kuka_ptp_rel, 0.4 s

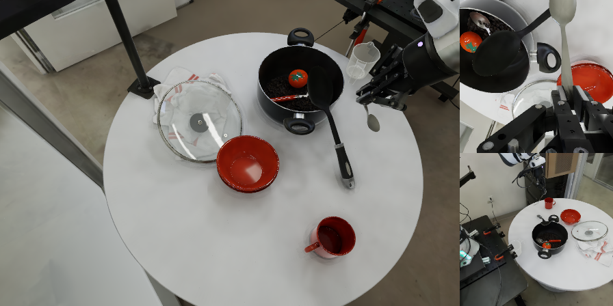R joints 32 21 -17 -122 -29 140 91, 577 87 292, 14 -38 -92, 80 59 -12, 13. Camera 1010 170 758, -30 -33 -90, -73 68 -1

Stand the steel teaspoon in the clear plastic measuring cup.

PTP_REL {A1 2.31, A2 -6.78, A3 -2.62, A4 -9.67, A5 -1.64, A6 -10.31, A7 18.23}
GRIP(0.5)
